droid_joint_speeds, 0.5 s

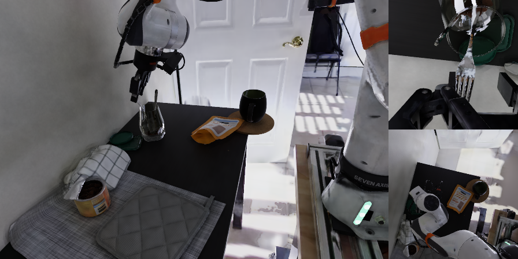R joints -7 23 -11 -115 32 156 -52, 662 -195 170, 39 5 -92, -14 99 0, 54. Camera 209 502 521, 29 -80 -53, -95 -30 -6

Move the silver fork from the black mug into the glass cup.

[0.08, -0.24, -0.14, 0.24, -0.53, -0.64, 0.47, 0.00]
